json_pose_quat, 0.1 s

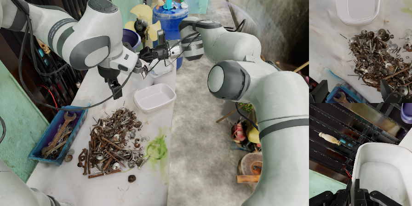R 695 134 219, -20 96 -17, 50 -5 -86, 7. L 434 182 241, 19 13 -97, -81 -54 -23, 86. Camera -78 -21 739, 68 4 -74, 8 -100 1
{"right": {"position": [0.695, 0.134, 0.219], "rotation": [0.637, -0.718, -0.265, -0.095], "gripper": 0.007}, "left": {"position": [0.434, 0.182, 0.241], "rotation": [0.101, -0.877, 0.468, -0.054], "gripper": 0.086}}

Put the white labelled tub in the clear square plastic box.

{"right": {"position": [0.679, 0.115, 0.221], "rotation": [0.623, -0.696, -0.338, -0.116], "gripper": 0.000}}
